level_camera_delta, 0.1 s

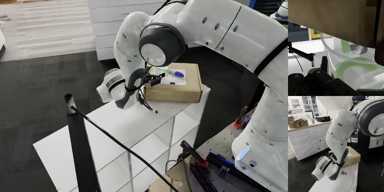R 82 626 864, 83 1 56, -56 -1 83, 81. Camera 769, 0 68 73, 100 0 0

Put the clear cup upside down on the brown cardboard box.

R496513487500504499460
